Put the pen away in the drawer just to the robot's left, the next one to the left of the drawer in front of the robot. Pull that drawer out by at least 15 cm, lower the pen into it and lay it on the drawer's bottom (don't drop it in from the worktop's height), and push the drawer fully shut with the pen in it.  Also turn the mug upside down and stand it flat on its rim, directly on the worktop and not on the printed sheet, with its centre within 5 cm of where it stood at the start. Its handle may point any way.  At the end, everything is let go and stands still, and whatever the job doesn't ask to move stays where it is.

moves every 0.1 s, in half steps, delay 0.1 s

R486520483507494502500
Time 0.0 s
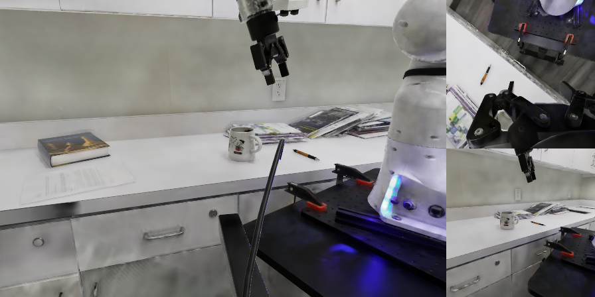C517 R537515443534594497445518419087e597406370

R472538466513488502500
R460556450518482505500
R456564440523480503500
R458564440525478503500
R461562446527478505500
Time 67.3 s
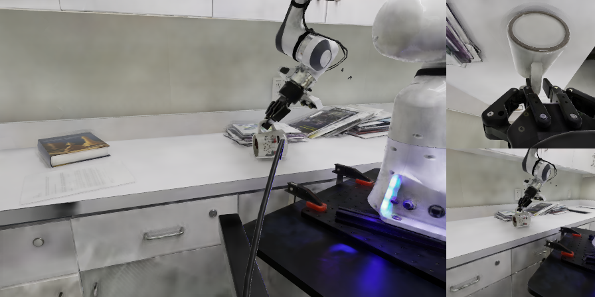C517 R535556497439579490516499401030e581419423

hold
hold
hold
hold
R500502500500500497470
R500500500500500497470
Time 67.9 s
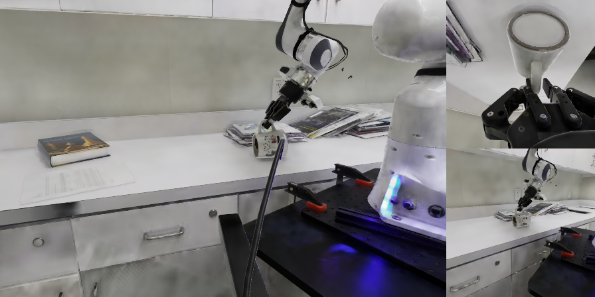C517 R535556497439579490516500401027e581419422

R500500500499500499472
R500500500499500499482
R500500500499500499482
R500500500499500499482
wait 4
R492498497500500489490
R482494495503500480490
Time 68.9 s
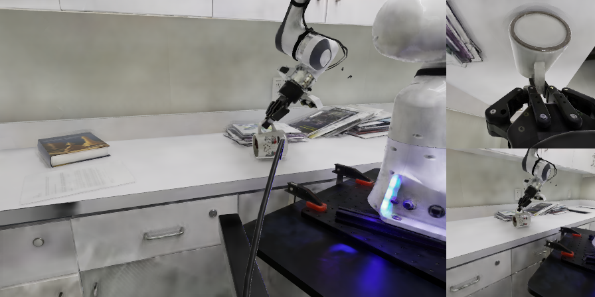C517 R535556497440580490515499401017e580418421

R466492494506498466490
R455490491508498456490
R449492488509500449490
R448496487509500449490
R451500489509502449490
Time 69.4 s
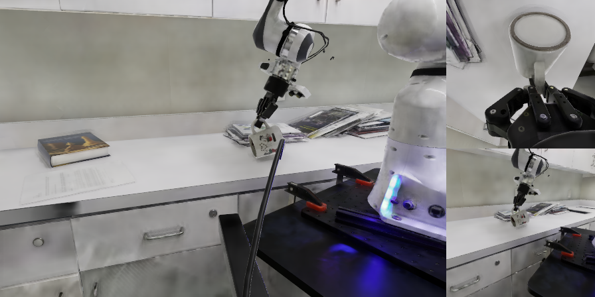C517 R526555496465593493517499401017e574417417

R456502492509502449490
R460506499511504448490
R459510506512504449490
R457518514511502448490
R457528516509502446490
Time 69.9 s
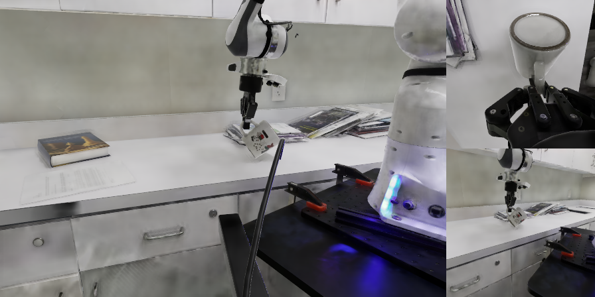C517 R517556491497600500516500401017e564418412

R462536521508502445490
R463540525508502442490
R464544526508502442490
R467550526508502439490
R470558526509502438490
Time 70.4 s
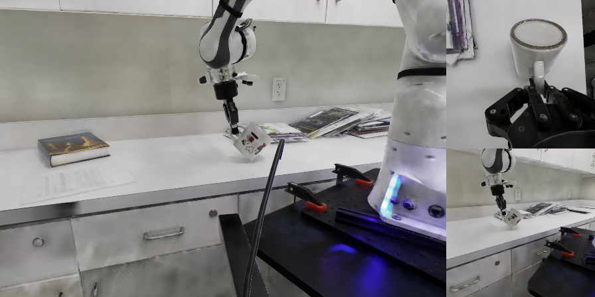C517 R509560489529596505516500401017e549426411

R473564526509502438490
R485554528508502453490
R491556528508502456490
R497554528505502459490
R501552527503500460490
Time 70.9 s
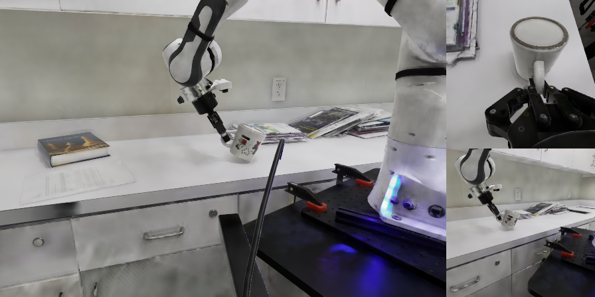C517 R503566489554584509515501401017e534440411

R501546524503500469490
R501542521503500472490
R503538517503500475490
R504534516503500475490
R504534516502500476490
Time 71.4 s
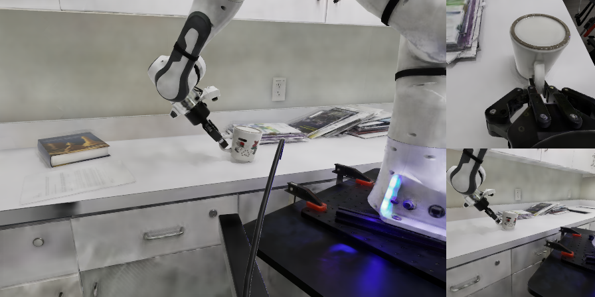C517 R502571490565575511516501401017e527451412

R505532514502502476490e474578519
R505532514502502476490
R507528513500502480490
R505524511499500487490
R506520509497500491490
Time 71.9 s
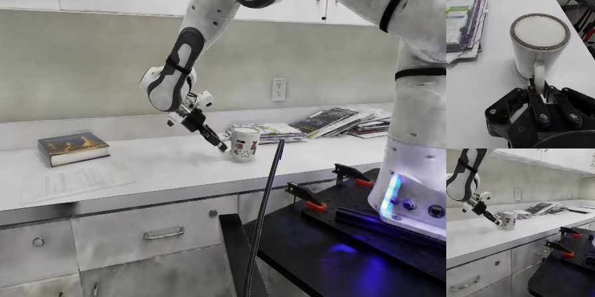C517 R501574491571569512516502401017e523458413

R507516507496500493490
R508514506497502494490
R508514506497502494490
R508514506497502494490
R508512503
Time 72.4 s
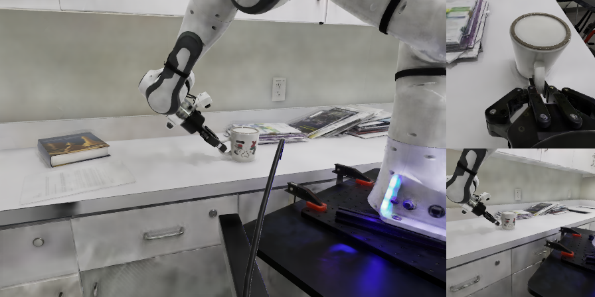C517 R502575492573567512516501401017e523461413

R504510501
R501506499
hold
R500504497
R500504497
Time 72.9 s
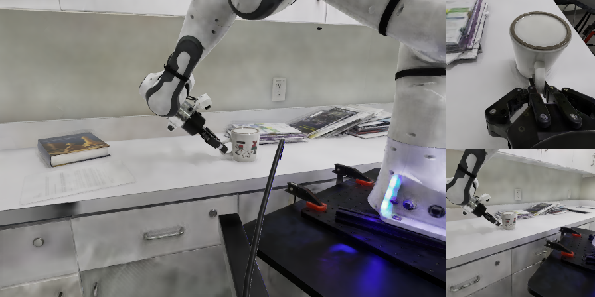C517 R502575492574566511515501401017e523463414

R500504497
R500504497
R500504497
R500504497
R500504497
R500504497
R500504497499498501518
R500504497499498501518
R500502497499498501518
R500498500500500500511
R501494504
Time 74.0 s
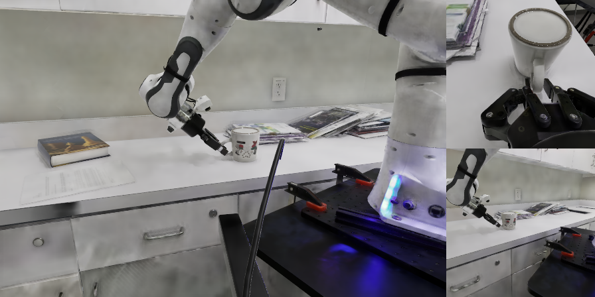C517 R502577491574567511516499401035e523463415

R501492504
R501492504
R500492503
R500492503
R499492501
R499492501
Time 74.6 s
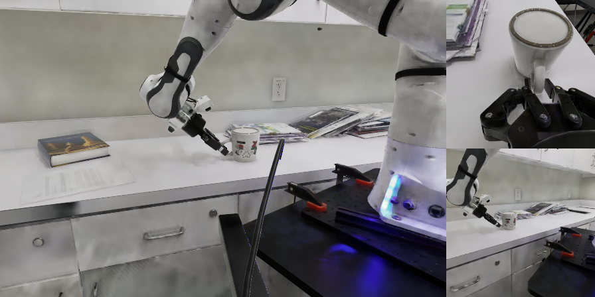C517 R503577492574567511515500401035e523463415

R497494500
R479478495
R462462492
R454442487
R452430480
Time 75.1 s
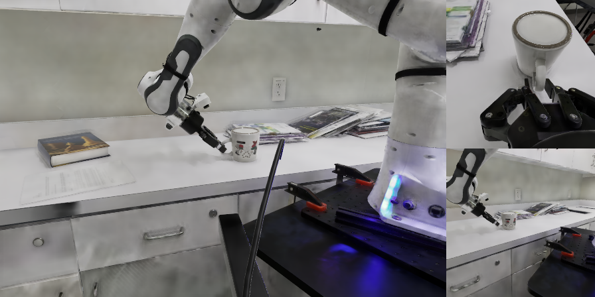C517 R499573492573567512516501401035e523462414

R468412473499502499508
R485400467497502500508
R501388463496502499512
R512380461497502497506
R519412465497502497505
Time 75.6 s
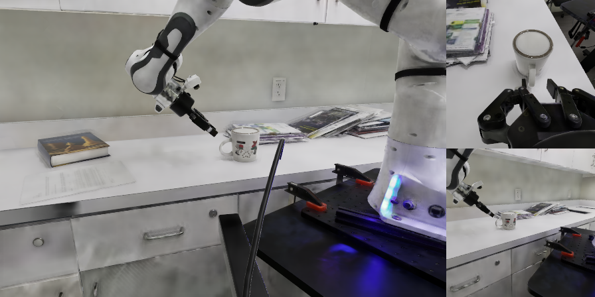C517 R493555489572568512515501401050e524456411

R520448472
R522482479
R523500486499498493500
R519504490499498493500
R514502492
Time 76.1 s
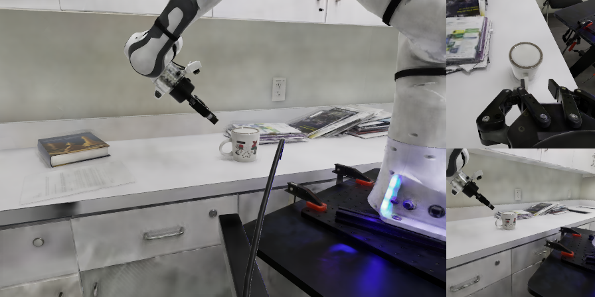C517 R494548487573568511515500401050e526449409

R509500494
R503496497
R501496499
R500496500
R500496500
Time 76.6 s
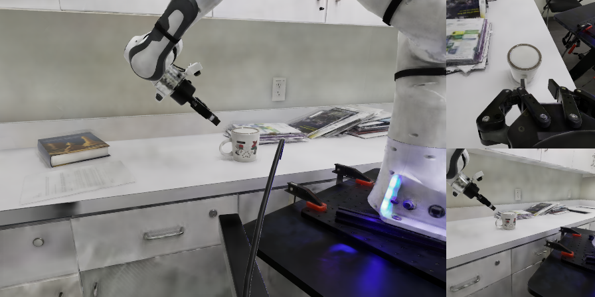C517 R495549486574567512516500401050e526449408

hold
hold
hold
hold
hold
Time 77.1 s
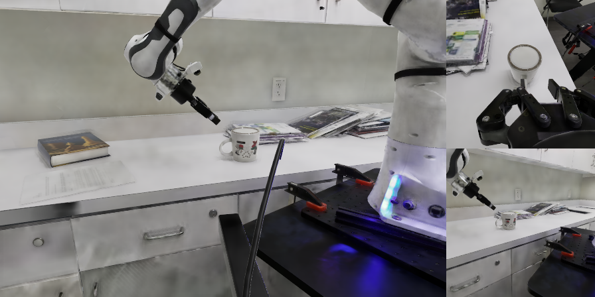C517 R495548486574567511516500401050e526449408

hold
hold
hold
hold
hold
